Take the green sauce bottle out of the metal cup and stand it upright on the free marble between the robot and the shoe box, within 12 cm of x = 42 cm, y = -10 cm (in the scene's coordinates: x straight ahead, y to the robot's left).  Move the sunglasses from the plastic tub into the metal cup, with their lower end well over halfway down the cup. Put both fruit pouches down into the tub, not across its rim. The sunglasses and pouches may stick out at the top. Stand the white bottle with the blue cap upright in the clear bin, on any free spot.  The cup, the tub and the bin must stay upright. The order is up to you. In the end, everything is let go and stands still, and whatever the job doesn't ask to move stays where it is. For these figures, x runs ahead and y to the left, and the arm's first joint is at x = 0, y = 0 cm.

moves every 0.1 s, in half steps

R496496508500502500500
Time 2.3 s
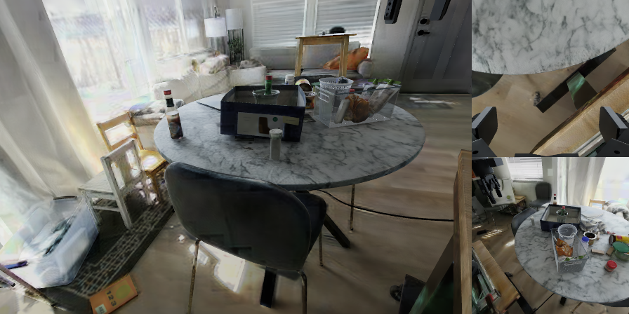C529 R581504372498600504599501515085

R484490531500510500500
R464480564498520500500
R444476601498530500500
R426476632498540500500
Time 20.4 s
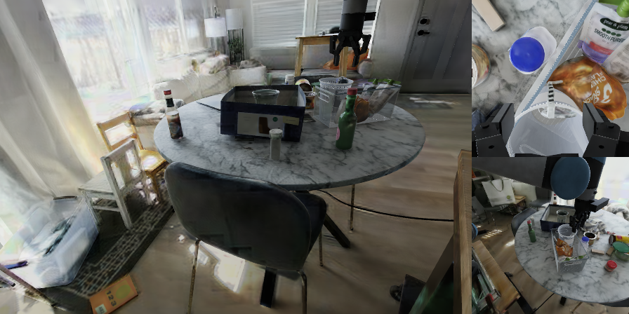C529 R600537478500600500568500427057

R500512498500502500463
R500516498500502500464
R500516498500502500479
R500516498500502500495
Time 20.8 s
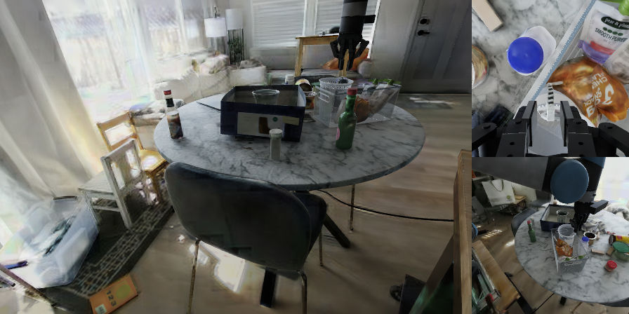C529 R600539478500600500568500426021

R500514498
R500510498
R500510500500502500500
R500510498
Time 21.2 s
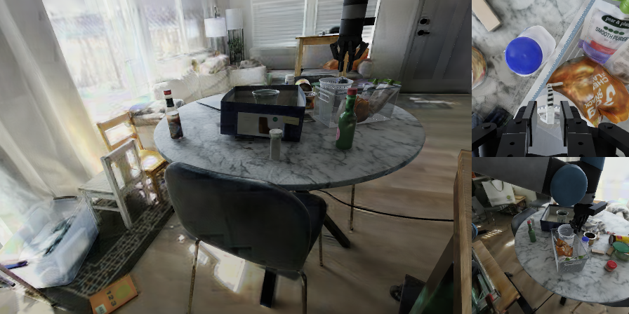C529 R600541478500600500567500426021

R500512498
R500510498500502500500
R500508498
R500508498
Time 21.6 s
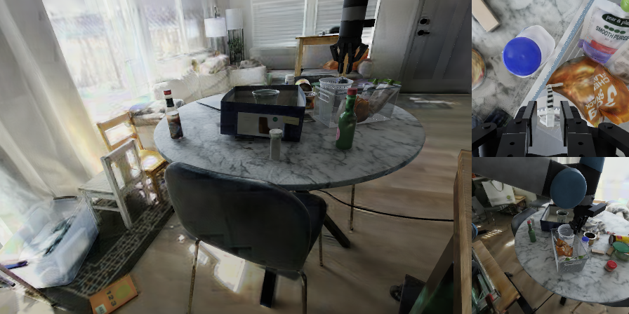C529 R600542478500600500566500425021

R500508498500502500500
R500508500
R500508498
R500508498
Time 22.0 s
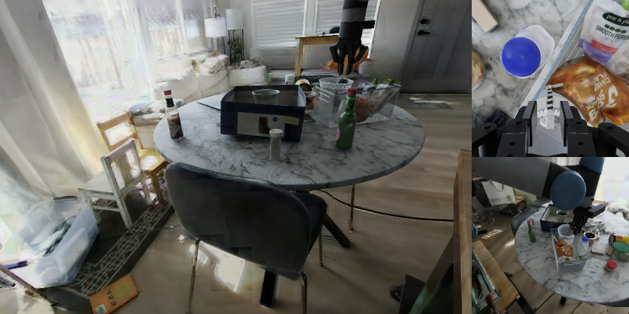C529 R600544477500600500566500425021

R500508498500502500500
R500508500
R500508498
R500508498
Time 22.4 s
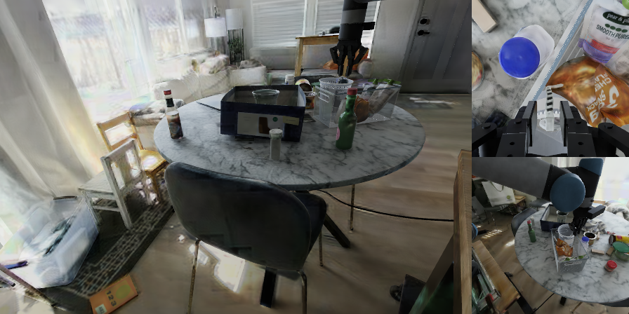C529 R600544477500600500565500424021

R502506498500502500500
R500504500
hold
hold
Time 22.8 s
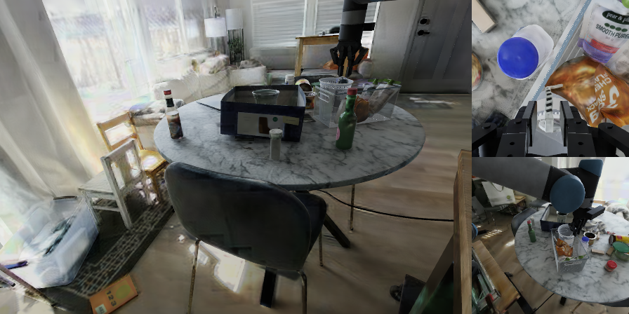C529 R600545477500600500565500424021

hold
hold
R500500498500500500479
R500500498500500500479
R500500500500500500480
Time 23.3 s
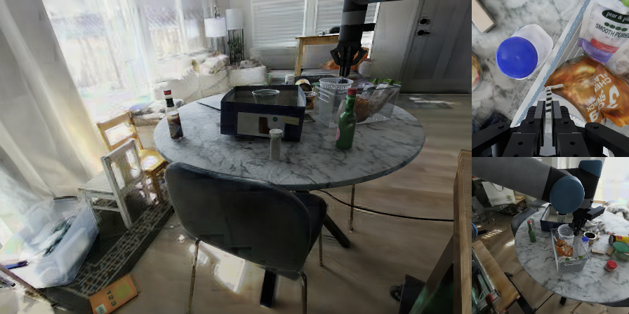C529 R600545477500600500565500424005

R500498500500500500494
hold
hold
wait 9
R500484500
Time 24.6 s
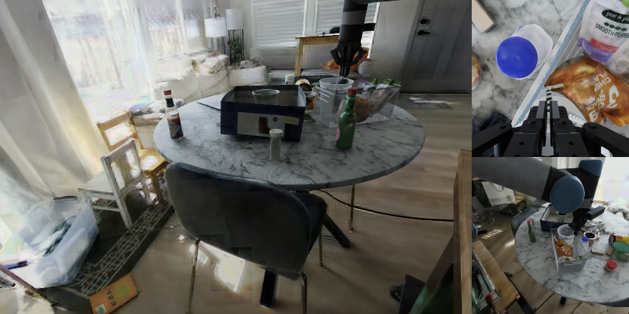C529 R600545477500600500565500424003

R500466502
R500440502
R500424502
R500404500
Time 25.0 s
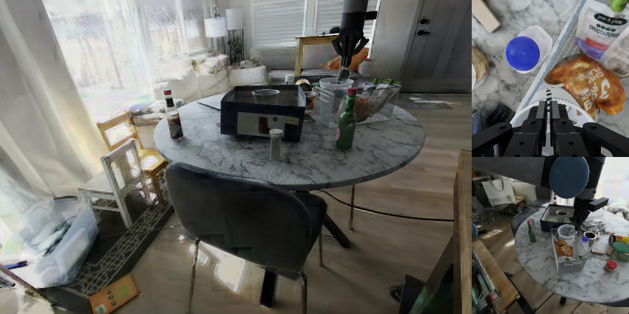C529 R600535477500600499565500424003

R500390500
R500384500
R498386502
R484414499
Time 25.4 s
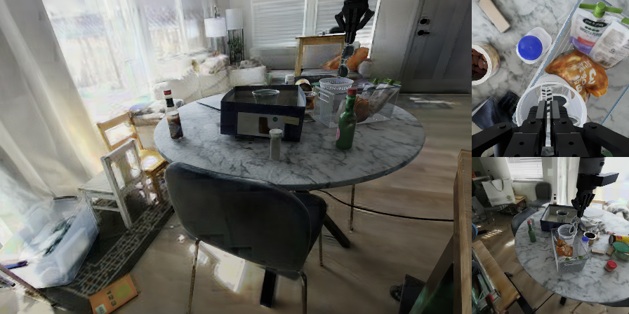C529 R600515477500600499565500424003

R472438496
R476472495
R488488497
hold
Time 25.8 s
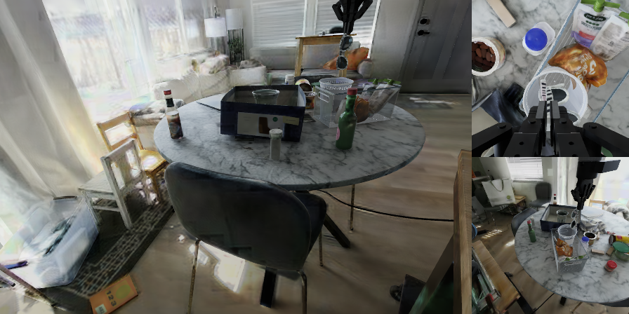C529 R596509476500600500565500424003

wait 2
R470502502502500498497
R390510504502500492497
R284520496507500484497
R201532473511500481497
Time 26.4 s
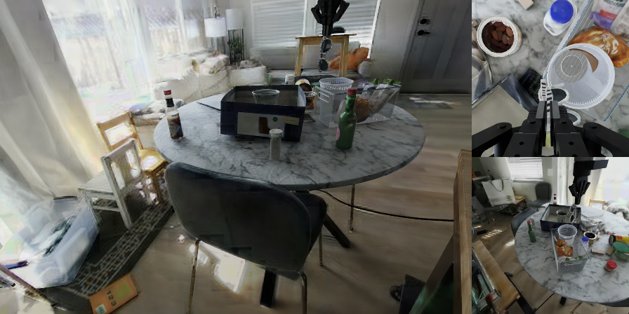C529 R579510477504600501565499424003

R289526472509500486497
R290530452509500488497
R301532437511500491496
R294532430513500491496
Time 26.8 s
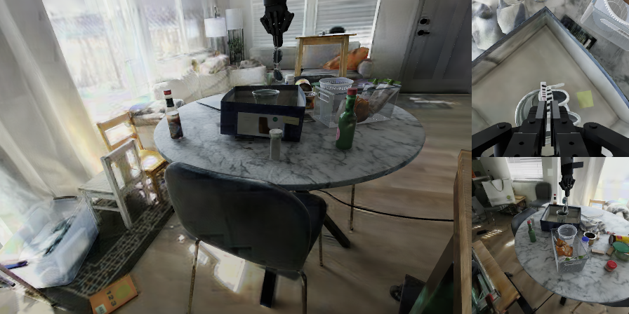C529 R531515466512599510565499424004

R404520462506500496496
R476510493
R500508502
R502506502
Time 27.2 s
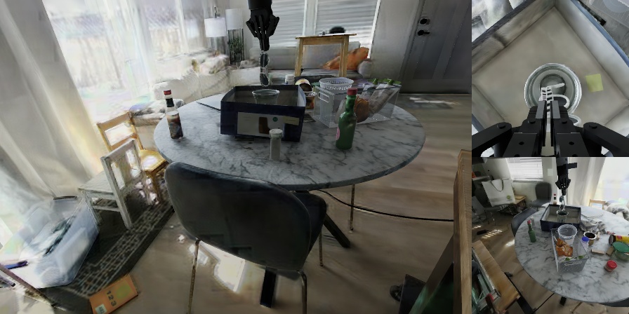C529 R523516463513598511565500424004

R502506502
R500506502
R500506502
R500504502
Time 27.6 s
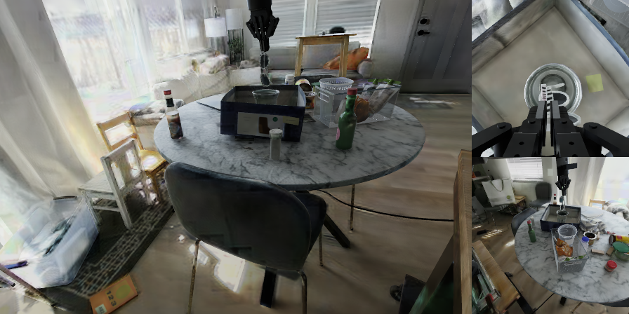C529 R523517463513598511565500424004

hold
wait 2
R500512500
R500524500
R500534500
